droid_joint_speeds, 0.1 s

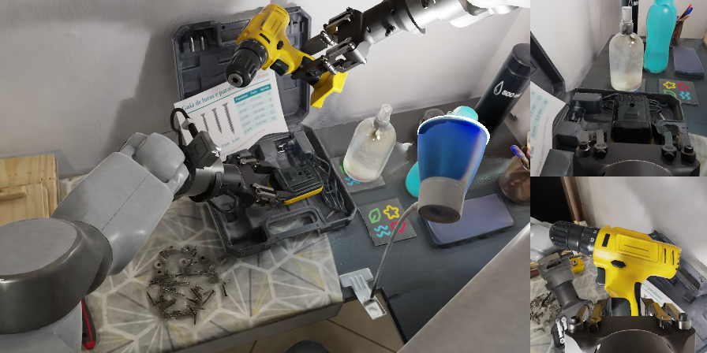R joints 80 2 -125 111 71 -29 -23, 492 -263 281, 49 52 -70, 70 -71 -3, 43. L joints -5 -83 82 -52 -55 -10 42, 431 -217 70, -22 -82 -53, -97 26 1, 58. Camera 84 256 901, 37 -45 -81, -65 -75 11

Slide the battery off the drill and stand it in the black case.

[0.00, 0.00, 0.00, 0.00, 0.00, 0.00, 0.00, 1.00, 0.07, -0.06, 0.01, 0.15, 0.01, -0.07, 0.03, 0.81]
